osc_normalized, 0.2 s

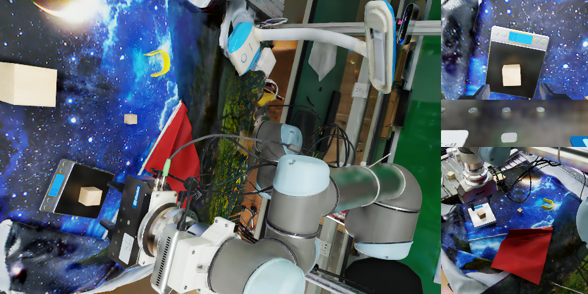R 646 149 98, 0 0 -100, -11 -99 0, 65. Camera 991 -53 581, -81 11 -58, -59 -17 79

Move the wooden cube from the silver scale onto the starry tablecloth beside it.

[0.000, 0.002, -0.012, 0.000, 0.000, 0.000, -0.21]
